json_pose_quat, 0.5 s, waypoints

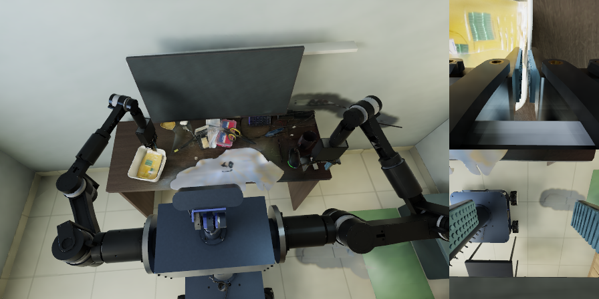R 278 -423 300, 0 4 -100, -2 -100 -4, 84. L 554 314 105, -1 0 -100, 96 -29 0, 5. Camera -145 -32 1247, 50 -2 -87, -7 -100 -2
{"right": {"position": [0.278, -0.423, 0.300], "rotation": [0.020, -1.000, 0.012, 0.002], "gripper": 0.084}, "left": {"position": [0.554, 0.314, 0.105], "rotation": [0.000, -0.804, -0.594, 0.003], "gripper": 0.005}}

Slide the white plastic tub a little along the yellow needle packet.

{"right": {"rotation": [0.019, -1.000, 0.012, 0.002]}, "left": {"position": [0.550, 0.316, 0.103], "rotation": [0.000, -0.799, -0.601, 0.003], "gripper": 0.002}}
